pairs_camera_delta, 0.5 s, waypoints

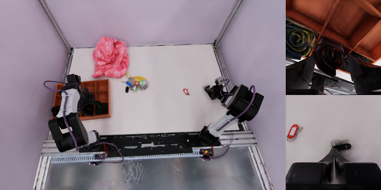R 429 -36 1060, -48 -56 67, 86 -46 23, 3. L -339 73 953, -16 28 95, 79 -54 29, 76. Camera 947, 0 -47 -89

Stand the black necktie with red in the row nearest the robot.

R: position x=-7 y=+5 z=-2 rotation rx=+0.0 ry=-1.6 rz=-0.5 grip=-3 | L: position x=+0 y=+1 z=+0 rotation rx=-0.1 ry=+0.0 rz=+0.0 grip=+1
